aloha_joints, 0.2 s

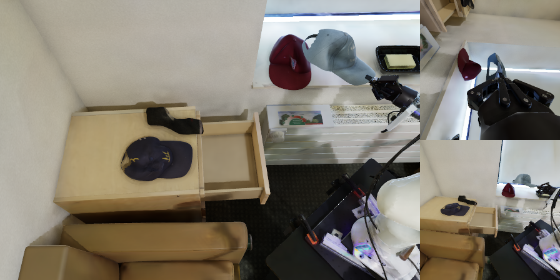R joints -60 29 -14 -133 96 83 -74, 387 -366 247, 97 26 3, -3 0 100, 1. Camera 189 547 1196, 35 -29 -89, -64 -77 0
[-1.044, 0.499, -0.253, -2.327, 1.668, 1.440, -1.287, 0.02]

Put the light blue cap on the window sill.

[-1.031, 0.476, -0.245, -2.330, 1.834, 1.536, -1.257, 0.00]
